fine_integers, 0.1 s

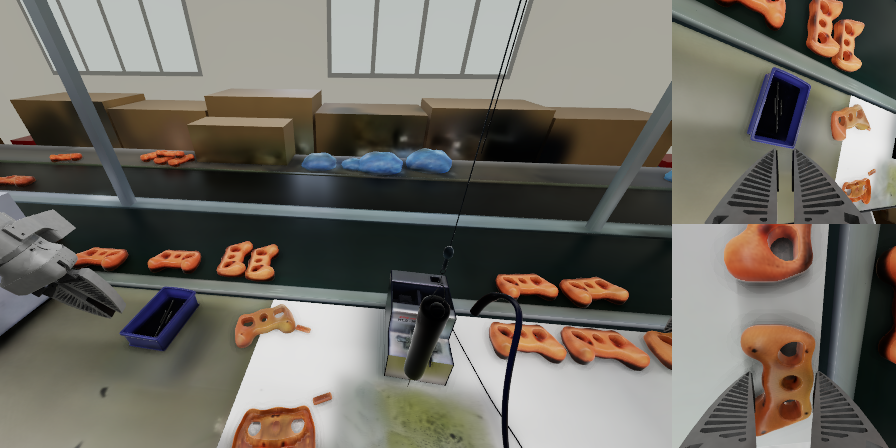R 235 -760 25, 5 -17 -98, 99 -11 7, 80. L 256 477 139, 10 -41 -91, 12 -90 42, 19. Base. Camera -116 27 579, 84 -1 -54, -1 -100 0
23509,-76011,2540,22267,19789,-1109,7970,25628,47709,13851,27056,1960,1062,1909,0,0,0

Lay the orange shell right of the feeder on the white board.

22863,-76209,2319,22336,19784,-1230,8200,25628,47715,13852,27060,1961,1064,2052,0,0,0
